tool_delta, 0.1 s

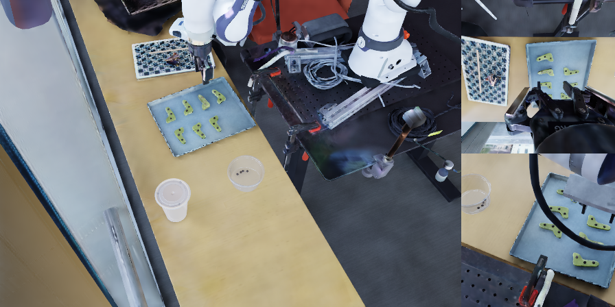R -94 1102 1098, 0 100 -1, 41 -1 -91, 60. Camera 1241, 0 82 58, 100 0 0

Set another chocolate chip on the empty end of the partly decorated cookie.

R468532441501500502501
